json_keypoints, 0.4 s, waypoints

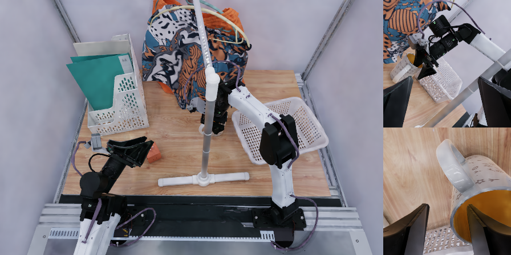R 350 -69 106, -2 31 -95, 99 -13 -6, 47. L 182 183 290, 81 -51 30, -54 -42 73, 83. Camera -168 22 956, 52 1 -86, 1 -100 -1
{"right": {"points": [352.1, -106.5, 219.8, 316.2, -64.9, 107.9, 382.9, -73.4, 103.6]}, "left": {"points": [84.8, 244.3, 253.2, 153.6, 161.4, 327.1, 209.5, 205.3, 252.0]}}

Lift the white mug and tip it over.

{"right": {"points": [352.6, -103.7, 201.7, 322.9, -58.1, 89.6, 389.4, -66.4, 88.6]}, "left": {"points": [84.8, 244.3, 253.2, 153.6, 161.5, 327.2, 209.5, 205.3, 252.1]}}
